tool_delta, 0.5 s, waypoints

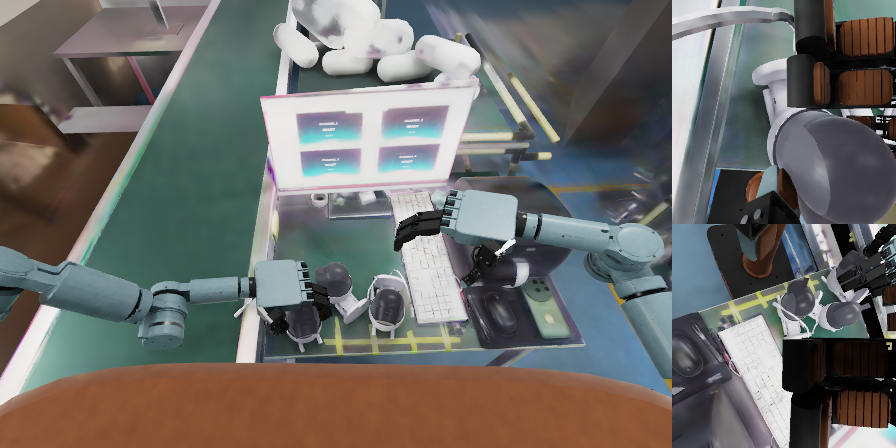R 204 533 327, 2 99 -17, 68 -14 -73, 123, tips -78 -50 122, -114 -187 106, -91 -203 100, -14 -81 60, 5 -91 52. L -92 710 283, -14 98 -14, 81 20 55, 66, tips -68 72 108, -89 155 115, -64 163 113, -12 83 61, 8 92 53. Base. Camera 803, -1 79 62, 100 1 0

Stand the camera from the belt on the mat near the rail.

R501500500501499500499t500499500i501501501m500500500r500500500l500500501 L501501505500500500454t498499501i500500500r500500500l500500500
